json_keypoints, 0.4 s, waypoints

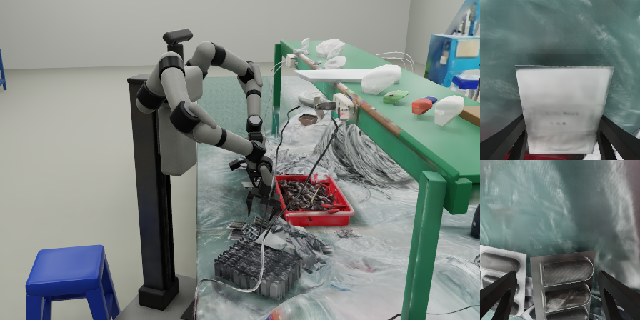R 388 -168 35, -20 -11 -97, 95 22 -22, 73. L 275 107 33, -1 -2 -100, -50 87 -1, 58. Camera 900 -1702 840, -34 88 -34, 93 36 0
{"right": {"points": [412.2, -155.3, 152.2, 344.1, -178.2, 45.5, 432.1, -158.1, 25.1]}, "left": {"points": [276.0, 109.4, 153.4, 255.6, 140.6, 32.9, 294.3, 73.0, 34.0]}}

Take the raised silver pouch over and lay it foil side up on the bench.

{"right": {"points": [413.5, -155.1, 136.3, 344.3, -176.4, 30.0, 432.3, -156.6, 9.0]}, "left": {"points": [277.4, 108.6, 141.7, 258.6, 139.1, 21.5, 294.5, 76.0, 21.9]}}
